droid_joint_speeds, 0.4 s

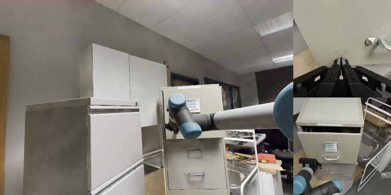R joints -201 -94 101 -148 -114 18, 572 -180 492, 52 -63 -58, -77 -64 0, 1. Camera 59 515 616, 73 -68 10, -68 -74 -5

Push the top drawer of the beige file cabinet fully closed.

[-0.04, 0.08, -0.08, -0.02, 0.03, -0.03, 1.00]
